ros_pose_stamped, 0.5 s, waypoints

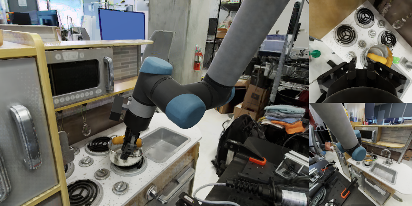R 618 56 114, 31 12 -95, 70 -70 14, 30. Camera 223 390 473, 60 -71 -36, -75 -66 4
pose: {position: {x: 0.6179, y: 0.0558, z: 0.1142}, orientation: {x: 0.906, y: 0.390, z: 0.166, w: 0.007}}
gripper: {position: 0.0303}

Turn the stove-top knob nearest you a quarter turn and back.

pose: {position: {x: 0.5989, y: 0.0914, z: 0.0919}, orientation: {x: 0.669, y: 0.743, z: 0.010, w: -0.005}}
gripper: {position: 0.0304}
